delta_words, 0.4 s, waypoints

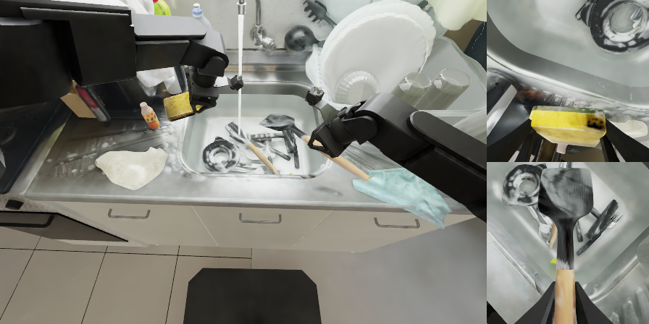R 168 433 307, -31 89 32, 72 0 69, 20. L -139 432 453, -42 90 11, 20 21 -96, 64. Base. Camera 649, -1 86 50, 100 1 0

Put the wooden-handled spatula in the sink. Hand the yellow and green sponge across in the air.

R left 40 up 1 away 25 cw 4 close 20 L left 3 up 5 near 5 tipaway 1 ccw 6 tipright 1 close 6 B500500500
